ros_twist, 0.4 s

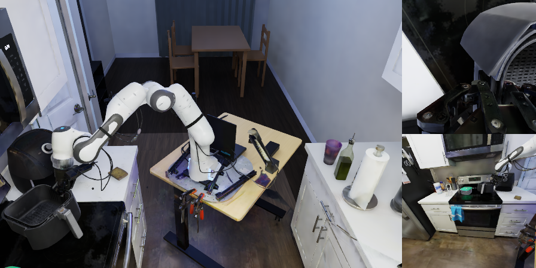R 665 -306 124, 26 4 -96, 94 21 26, 15. Camera 1107 802 1160, -67 -48 -56, -58 81 0

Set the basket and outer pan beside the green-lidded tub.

twist: {linear: {x: 0.088, y: -0.024, z: -0.012}, angular: {x: 0.00, y: 0.00, z: 0.01}}
gripper: {position: 0.000}
